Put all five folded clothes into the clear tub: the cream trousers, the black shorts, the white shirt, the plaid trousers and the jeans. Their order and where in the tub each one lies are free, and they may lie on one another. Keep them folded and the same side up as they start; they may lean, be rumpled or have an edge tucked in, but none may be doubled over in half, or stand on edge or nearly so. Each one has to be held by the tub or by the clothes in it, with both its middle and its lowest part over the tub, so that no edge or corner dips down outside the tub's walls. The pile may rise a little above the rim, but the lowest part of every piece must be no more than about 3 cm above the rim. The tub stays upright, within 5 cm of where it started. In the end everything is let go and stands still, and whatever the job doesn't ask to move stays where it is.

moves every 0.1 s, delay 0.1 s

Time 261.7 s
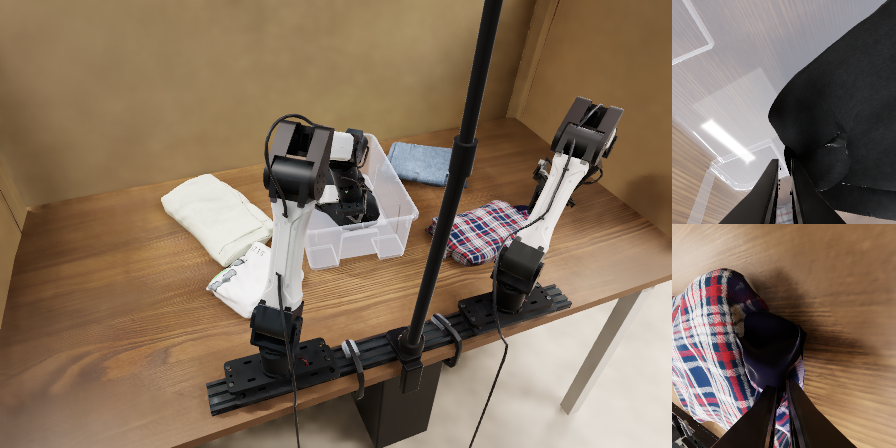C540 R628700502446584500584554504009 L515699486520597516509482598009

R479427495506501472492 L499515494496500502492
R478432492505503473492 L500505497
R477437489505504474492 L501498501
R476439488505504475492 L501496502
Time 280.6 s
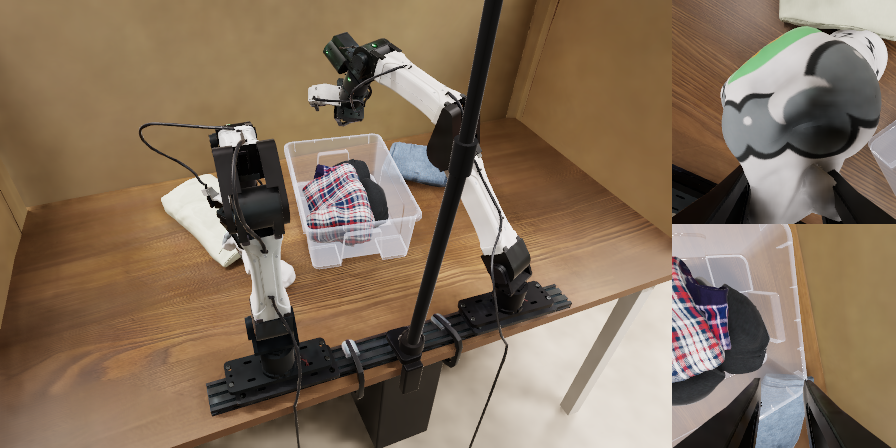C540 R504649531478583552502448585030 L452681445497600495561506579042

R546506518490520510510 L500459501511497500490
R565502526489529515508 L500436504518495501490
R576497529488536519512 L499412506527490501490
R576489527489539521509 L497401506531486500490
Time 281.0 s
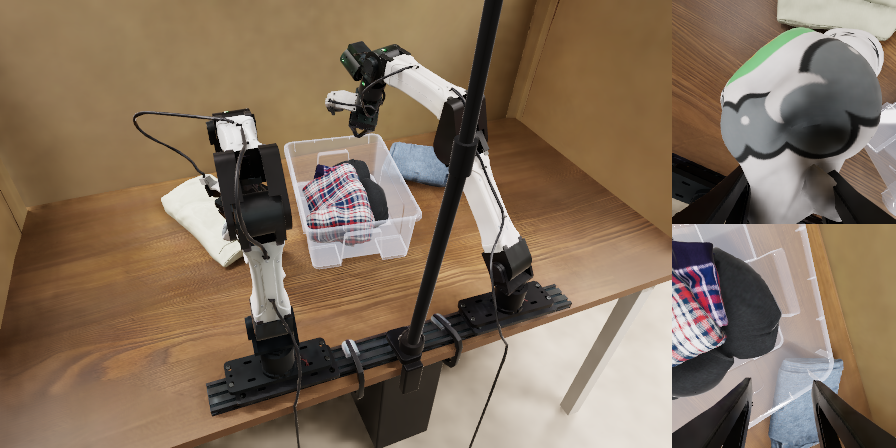C540 R523661539485590541527463589044 L453665445497600507559496580042

R573485525490540523513 L501407509530485497490
R572488523490540523509 L506416513528485495490
R570492525490541524513 L515440522522488491490
R569497528490541524509 L521458528518489489490
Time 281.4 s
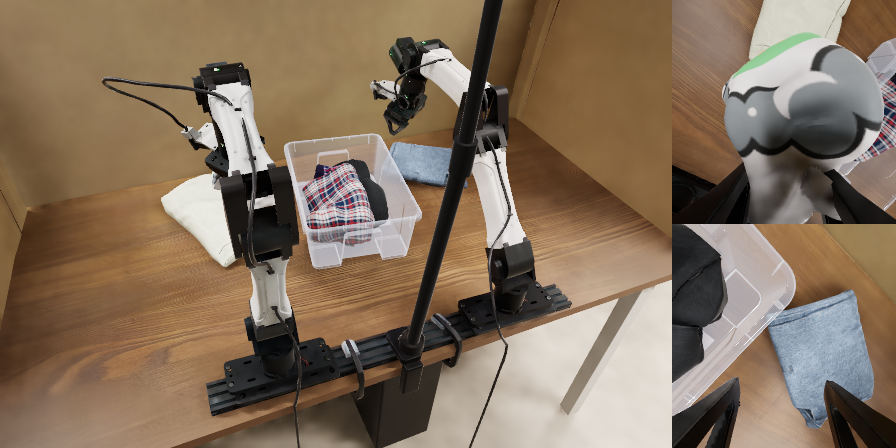C540 R550662548485593535568484572061 L454637451496593536548470583042

R566511529489541524511 L533479542514493488490
R563526527487541524507 L540491555512496488490
R559538523486540524500 L547497565511497489490
R554542521487539524500 L550497569511496490490
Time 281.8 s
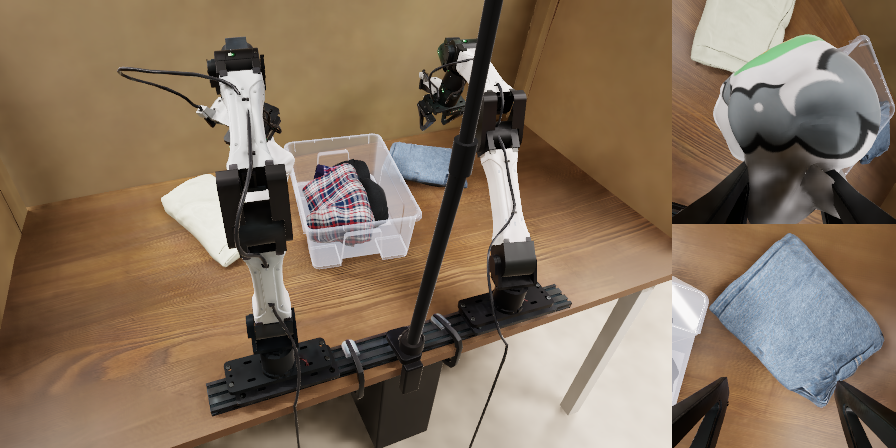C540 R574672556480594529593509535071 L466634469504587549543454578042

R548543519489537523500 L552495573511494491490
R545545518489535522500 L551495574512492491490
R534538511490528519500 L548495576512489491490
R525531510492523515500 L546495575512487490490
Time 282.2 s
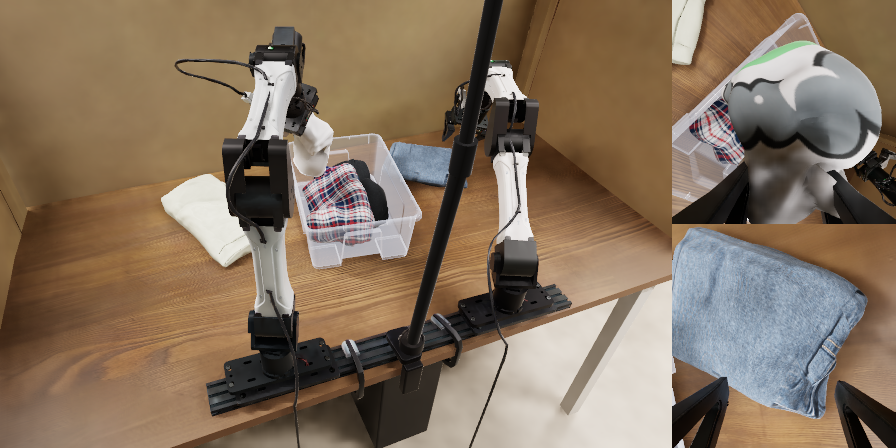C540 R591689561471593524595530496071 L487634496512579560537440571042

R512509509498514510500 L542494570511486489490
R504494509502508506500 L538493565511485488490
R500487509504504503500 L531495556509486489490
R500487508504502502500 L526497549507487490490
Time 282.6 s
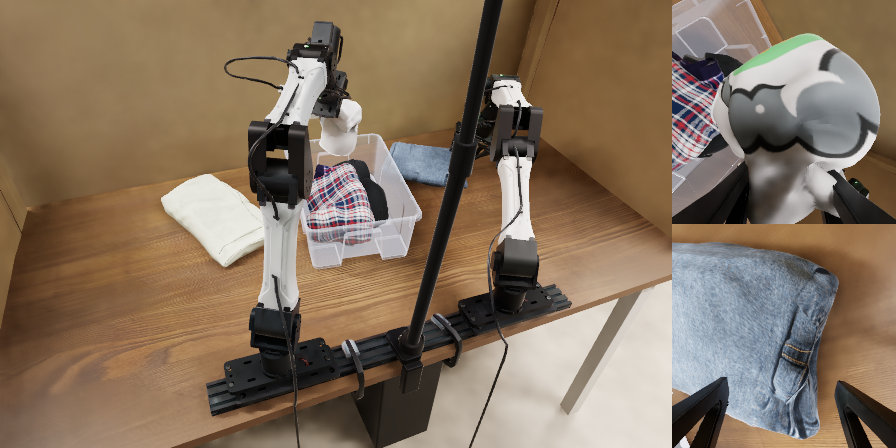C540 R595695561468592523592536484071 L501635517514572568525431568042

R501487507504501501500 L519514537501488492490
R501489507504501501500 L515531529496488495490
R501494503 L508550517489490498490
R501497502 L504560511486491500490
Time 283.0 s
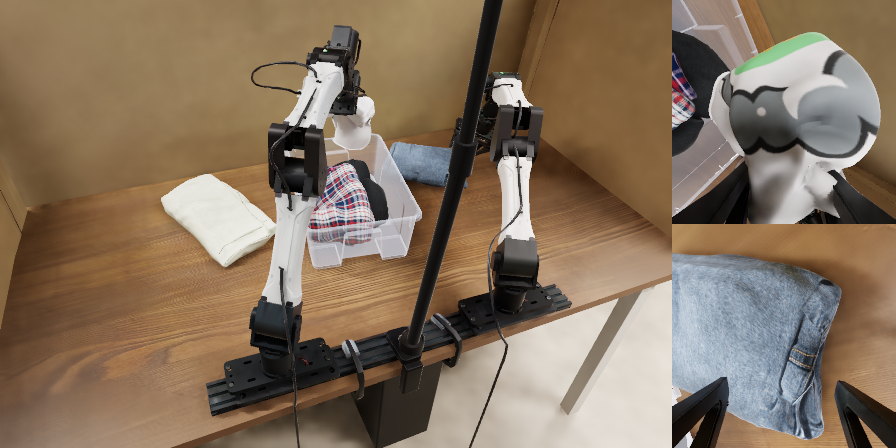C540 R594692563467591526591538484071 L509646530512573567513432572042

R501497501 L500548505488493501490
R501497501 L499531504492494501490
R500497501 L499509503498496501490
R500497501 L499497503502497501490
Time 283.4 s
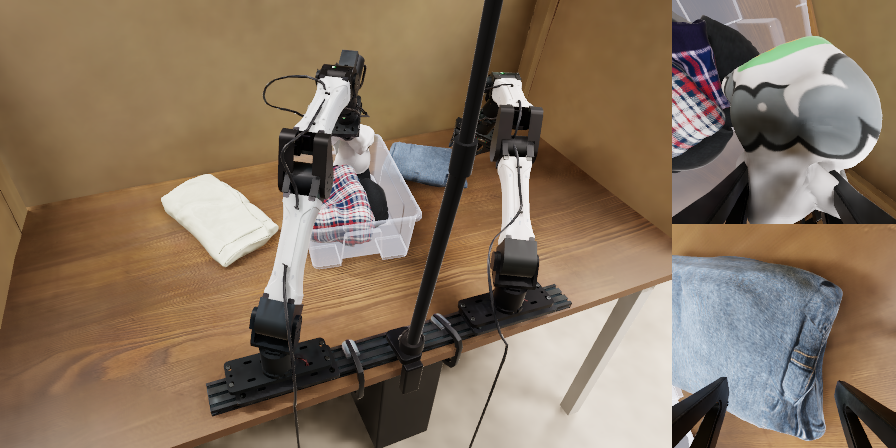C540 R594692563467591526591538484071 L509661530508582556509443582042

R500497501 L499494502502498501490
R501498501 L499494502502498501490
R501498501 L499494502
R500498500 L500497501
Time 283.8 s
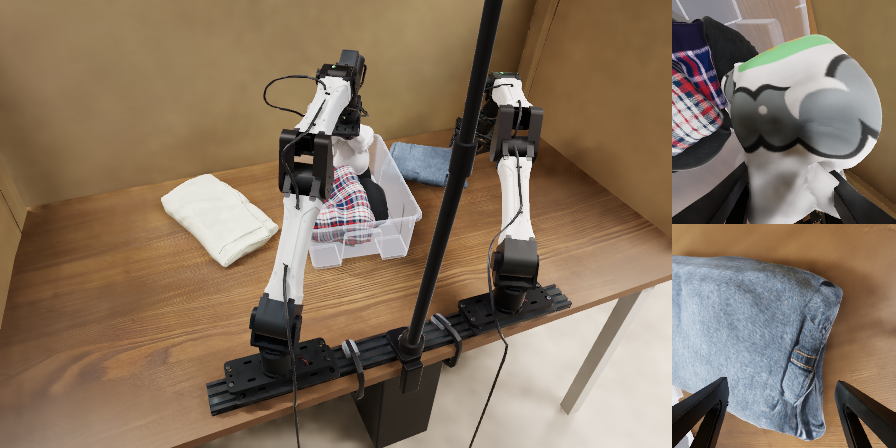C540 R594692563467591526591538484071 L509660530508582557509443581042

R500498500
R500498500
R500498499
R500498499
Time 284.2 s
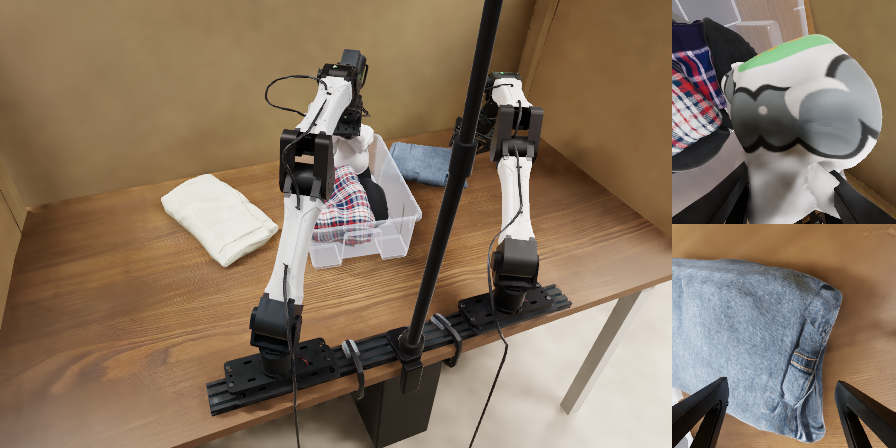C540 R594692564467590527591538484071 L509660530506582557508442581042

R500498499
hold
hold
hold
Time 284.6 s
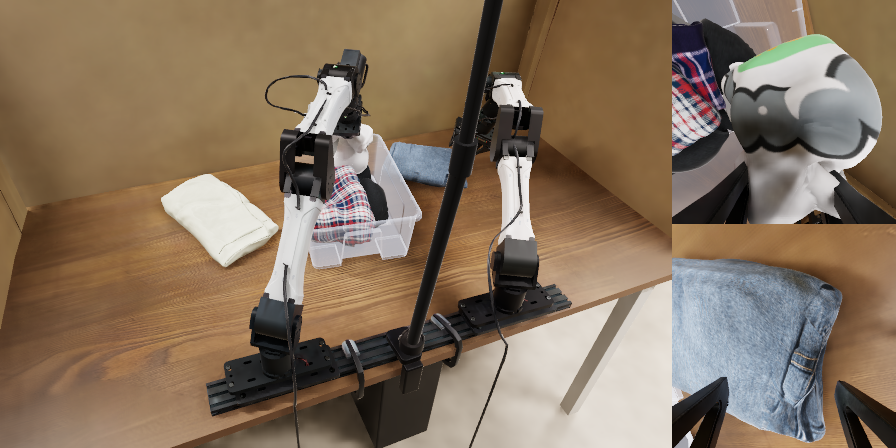C540 R594692563467591527591538484071 L509660531506581558508442581042

hold
hold
R499511498500501498495 L500505487495498500490
R497524496499502497495 L500509475490495501490
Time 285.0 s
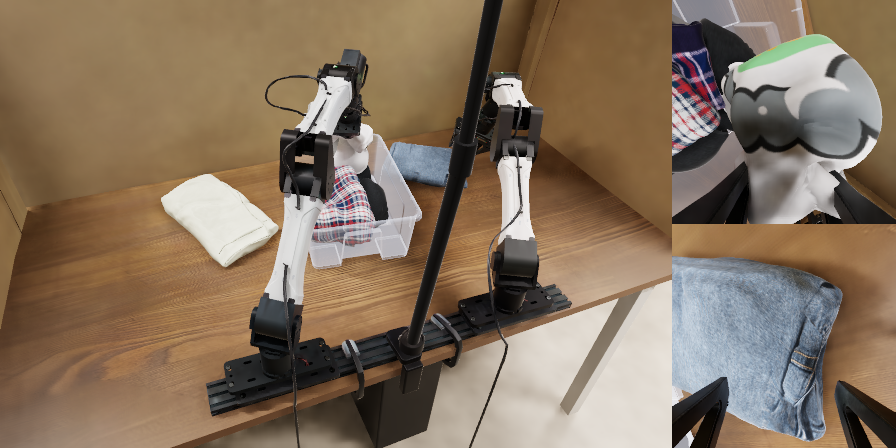C540 R594693564467590528591538485070 L509661530506582557508443582042

R496537490497503496491 L500517464488495502490
R495541487496503495493 L500516460490496501490
R495532488497502495500 L499516465497497500490
R496523491498502496500 L498516472502498499490
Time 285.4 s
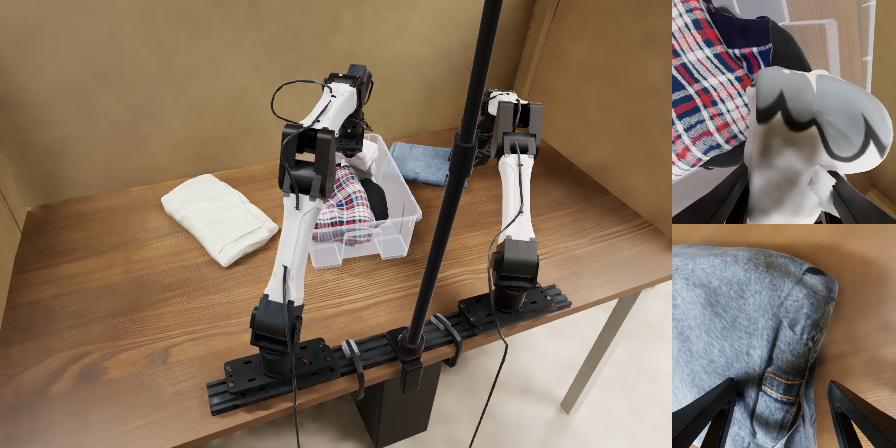C540 R594705562469591528591537482061 L510671519502589546506453588042

R496525491497501496500 L497519477503499500490
R497531491495501497500 L497521480502499500490
R497530490494500497500 L497512486
R498529489494500497500 L498502490
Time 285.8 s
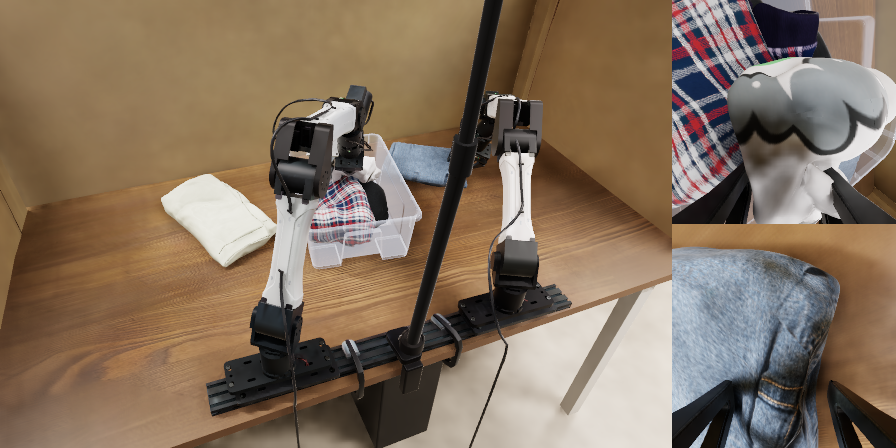C540 R593705563470590531591537483061 L510680514502587549505451587042

R494530490495500504487 L498493495
R491531490496500510487 L499490496
R490532489496500516481 L499490496
R489532487496500520485 L499490496
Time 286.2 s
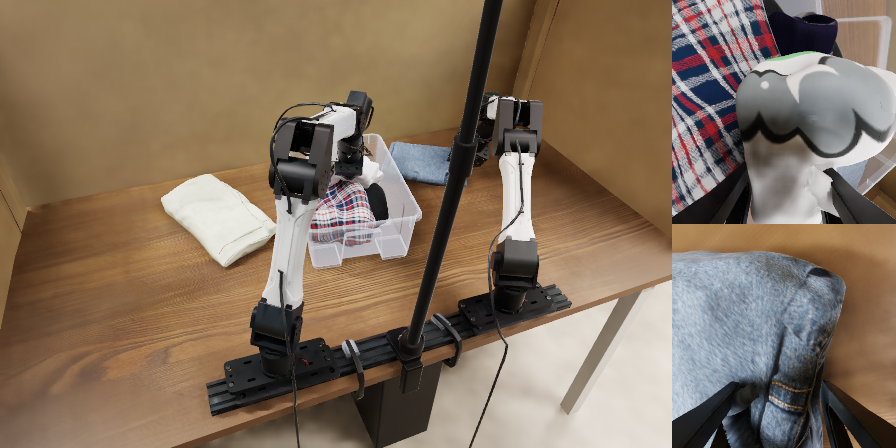C540 R592706565464587534589543485049 L509680513502587549505451587042

R484531486496499523476 L499491497
R483533484495499524481 L499495498
R484534483493499518460
R485535482491498512460
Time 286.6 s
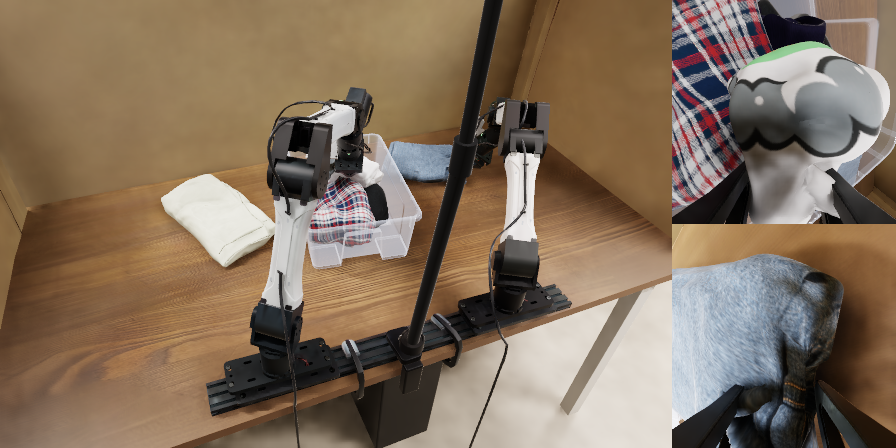C540 R592705566448576539578561487043 L509678513502586550505450586042

R486536482490498507460
R488538483491498505460
R489538483491498504460
R490538483490499504460
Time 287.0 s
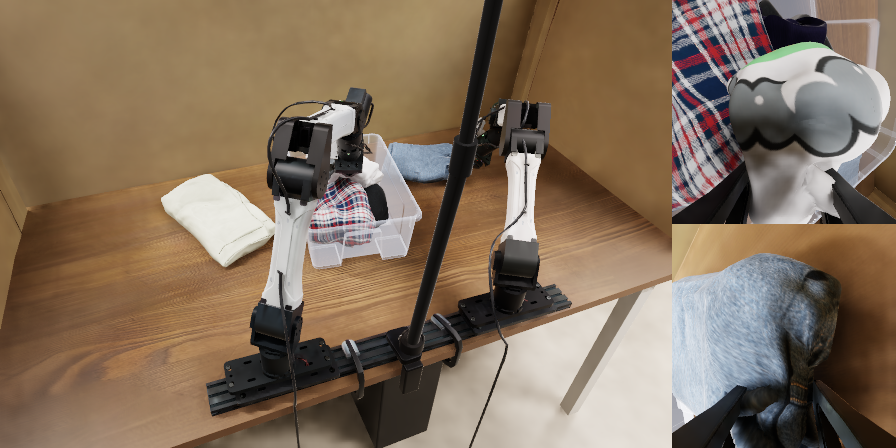C540 R590704566444573539576564488040 L509678513502587550505450586042

R492537483490499502490
R493537484490499501490
R491525484489500496490
R488513483487500491490
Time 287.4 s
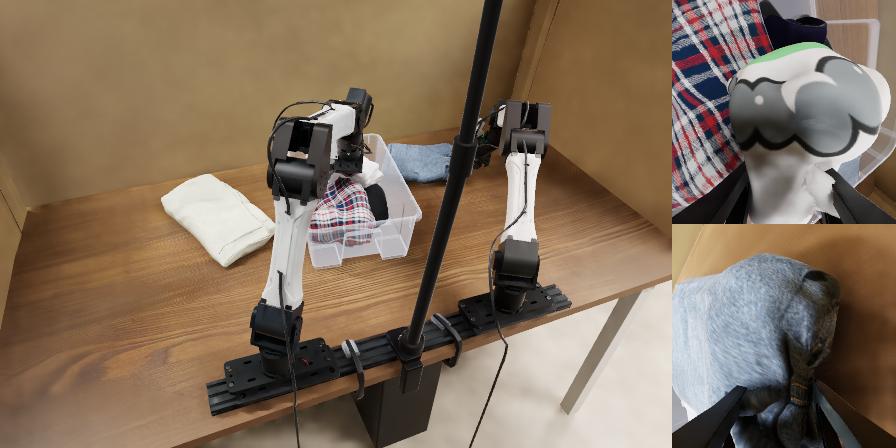C540 R590704565443573539575565488040 L509678513502587550505450586042

R482489483486500483490
R479465486488500475490
R478443492495500473490
R479421501504500475490
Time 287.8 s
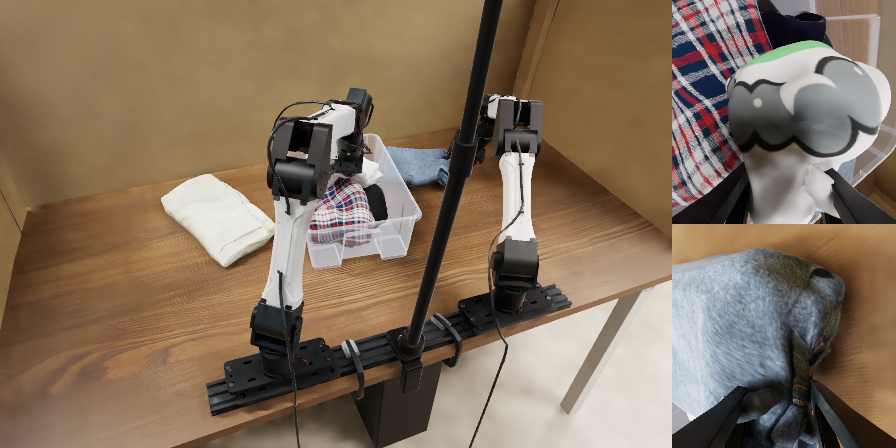C540 R583701557457588520585547477039 L509678513502587550505450586042

R478406506512500482490
R479399506517500487490
R485410505517502491490
R490423503515503494490
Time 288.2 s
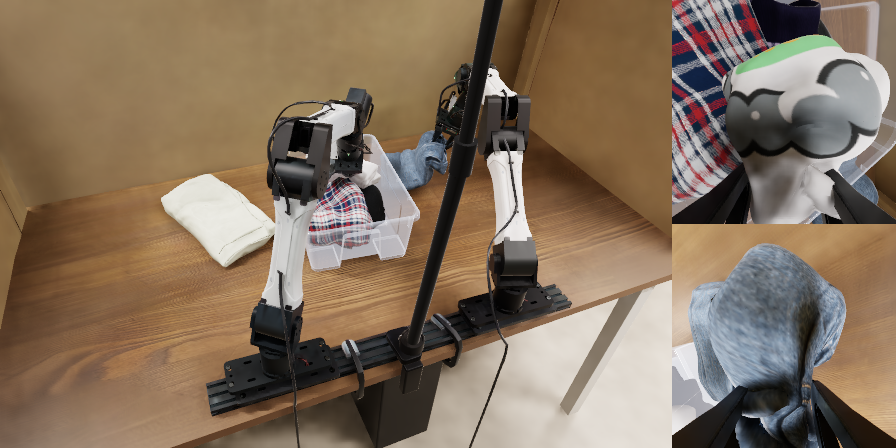C540 R573679557469592524592535484038 L509678513502587550505450587042

R497446503512503496490
R501461503509503497490
R503468503508502498490
R502469504508502498490
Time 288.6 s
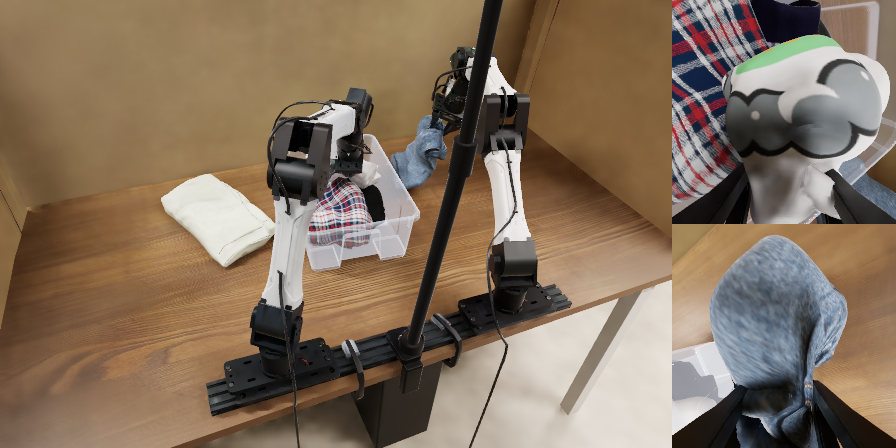C540 R572673557472592527593533483038 L509678513502587550505450587042

R502472504508501499490
R501473504507501499490
R501476502507501499490
R500479502506500500490
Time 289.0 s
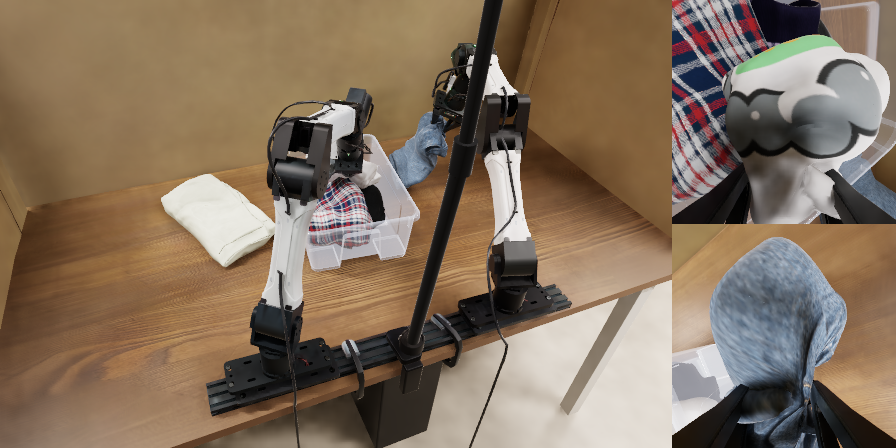C540 R573669558473591531593533484038 L509678513502587550505450587042

R500489500
hold
R500504499
R500504499
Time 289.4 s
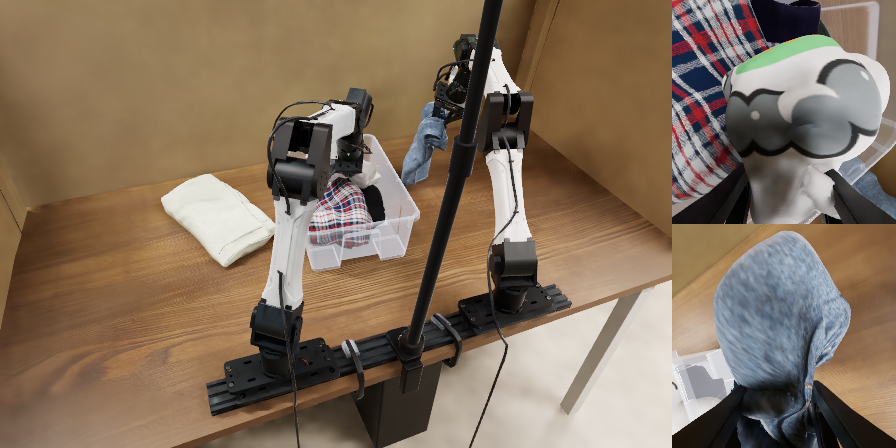C540 R573665558473590535593534485038 L509678513502587550505450587042

R500504499
R500504500
R500504500
R500504500
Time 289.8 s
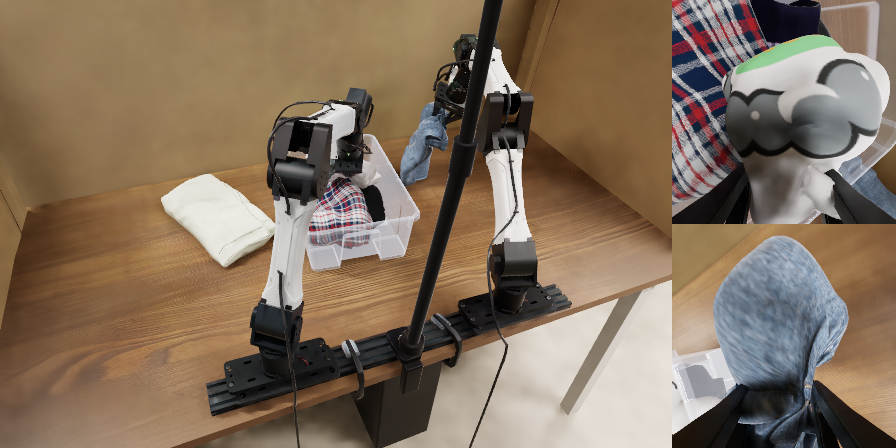C540 R573665558473590534593534485038 L509678513502587550505450587042

R499503501
R500503501
R500503501
R499503501
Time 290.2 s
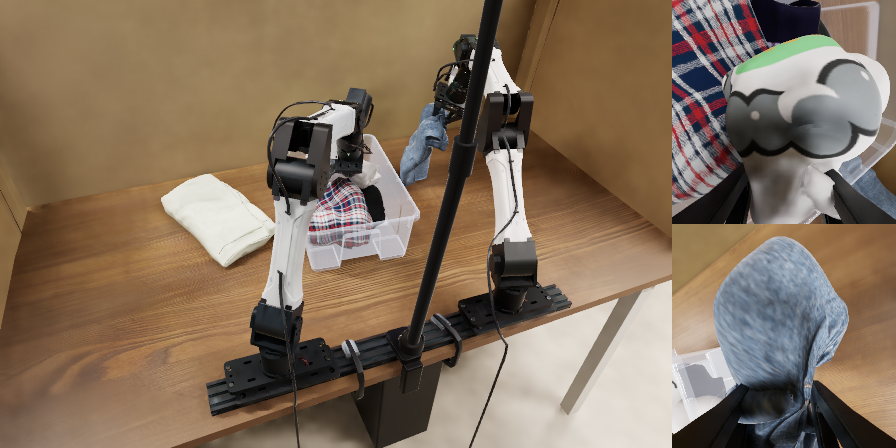C540 R573665557473590534593534485038 L509678513502587550505450587042

R500503501
R500503501
R500503501
R499503501
R499503501
R499494501502500501490 L500500500500500500522
R500486501505500501490 L500500500500500500522
R499461501512501504490 L500499500500500500518
R500438498518501506490 L500497500
R496403490525501510490 L500486493
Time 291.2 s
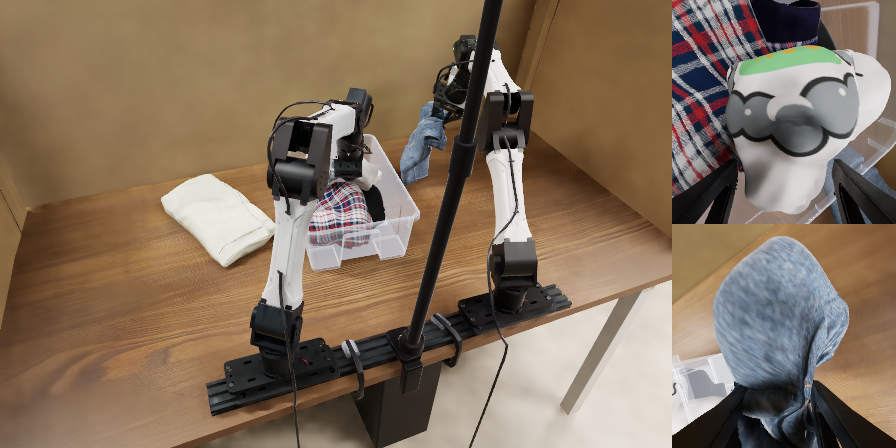C540 R572663560471587540592536488038 L509678512502587549505451587062

R491379485530501513490 L499474487
R485375475529501516490 L497456479
R479385468525501517490 L495444474504499499500
R470413458515499518490 L483451474503495499500
